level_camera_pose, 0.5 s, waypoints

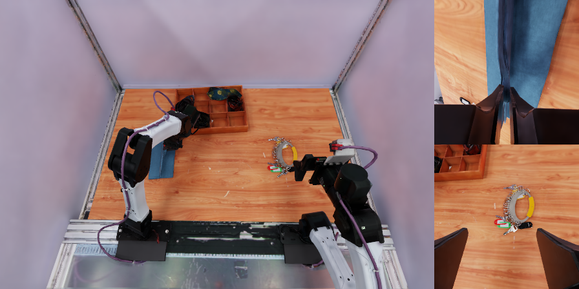R 280 691 344, -13 32 94, 99 13 10, 88. L -242 890 519, -52 80 30, 85 52 7, 9. Camera 954, -2 86 51, 100 2 0
R570673336487532594599513510088 L440722380448580530585552507009

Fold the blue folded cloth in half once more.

L421710376466589529594533508000
